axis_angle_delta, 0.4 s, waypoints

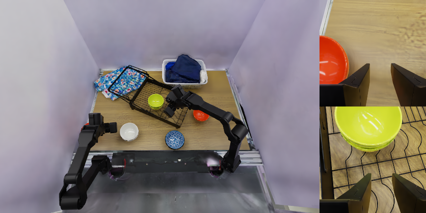R 365 -31 135, 39 42 -82, 79 -60 7, 24. L 225 397 104, 53 13 -84, 13 -99 -7, 24. Camera -122 50 957, 50 -1 -87, -1 -100 1

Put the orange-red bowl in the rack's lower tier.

right position: -1.1 -12.0 -2.0; rotation: -0.12 0.58 -0.81 13.0; gripper: 2.4
left position: 0.7 5.2 -0.6; rotation: 0.38 -0.37 0.85 15.7; gripper: 2.4
